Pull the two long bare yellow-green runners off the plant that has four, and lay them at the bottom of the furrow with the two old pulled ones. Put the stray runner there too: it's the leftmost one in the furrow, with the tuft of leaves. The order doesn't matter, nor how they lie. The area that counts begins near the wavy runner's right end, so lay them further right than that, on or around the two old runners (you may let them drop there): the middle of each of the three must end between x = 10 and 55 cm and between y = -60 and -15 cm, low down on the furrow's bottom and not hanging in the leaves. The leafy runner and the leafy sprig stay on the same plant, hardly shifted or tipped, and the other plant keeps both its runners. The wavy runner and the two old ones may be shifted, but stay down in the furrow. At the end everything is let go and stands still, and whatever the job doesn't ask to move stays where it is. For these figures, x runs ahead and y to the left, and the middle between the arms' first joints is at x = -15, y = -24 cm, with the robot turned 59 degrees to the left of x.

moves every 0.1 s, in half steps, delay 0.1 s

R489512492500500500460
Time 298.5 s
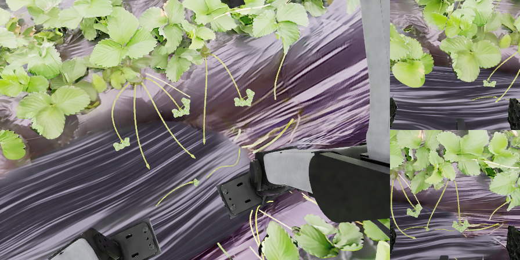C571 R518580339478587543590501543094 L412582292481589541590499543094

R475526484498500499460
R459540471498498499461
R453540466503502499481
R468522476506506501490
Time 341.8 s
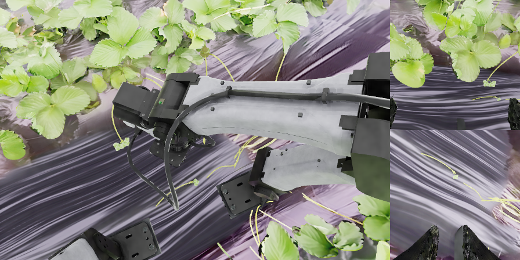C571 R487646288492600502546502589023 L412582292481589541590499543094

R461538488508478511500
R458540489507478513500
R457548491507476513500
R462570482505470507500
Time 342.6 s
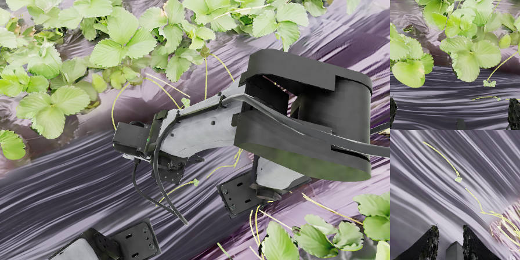C571 R484667282496600501524500597023 L412582292481589541590499543094

R467554489503478511500
R462552491502478513500
R456556492501476514500
R463568489501476512500
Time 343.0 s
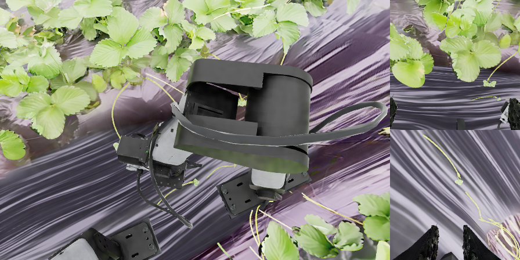C571 R484678281498600500514500599023 L412582292481589541590499543094

R466556491501478512500
R464544492500482513500
R463534494501484514500
R467532494501484512500
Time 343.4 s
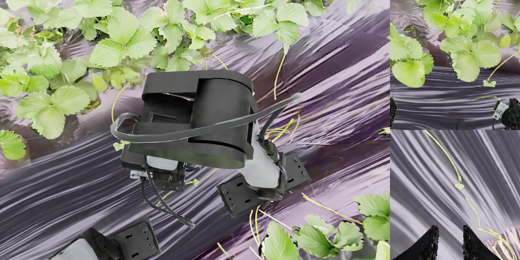C571 R484689280499600500505500600023 L412582292481589541590499543094

R467526494501486512500
R466520495501488512500
R464514495501490512500
R464512495501490512500
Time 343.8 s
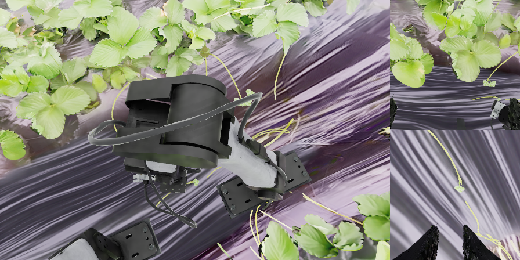C571 R484695279500600499500501600023 L412582292481589541590499543094

R463512496499492511500
R463512496500492509500
R463510496500492509500
R466504495500494509500
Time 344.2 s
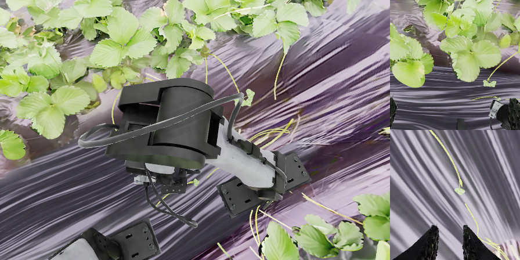C571 R483697279500600499497501600023 L412582292481589541590499543094

R469498495500494509500
R471496496500496509500
R471496496500496509500
R471496496500496509500
R472496497500496509500
